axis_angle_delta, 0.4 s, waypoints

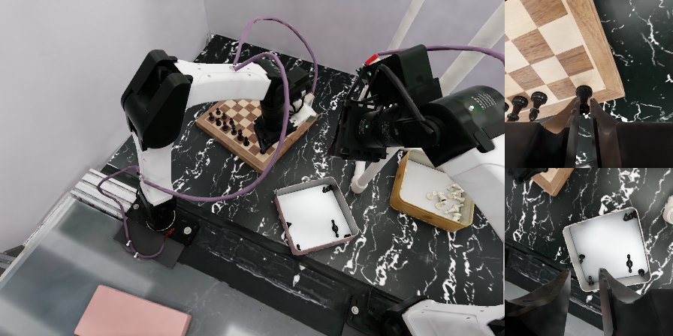R 221 -47 263, 42 38 -82, 39 -90 -21, 28. L 296 133 72, 14 -10 -99, -63 -77 -1, 10. Camera -120 -10 712, 45 20 -87, 42 -91 1

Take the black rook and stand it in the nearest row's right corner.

right position: 0.0 0.0 0.0; rotation: -0.65 0.76 0.08 0.2; gripper: 2.7
left position: -0.1 0.0 -0.7; rotation: 0.52 0.85 0.10 1.7; gripper: 0.4
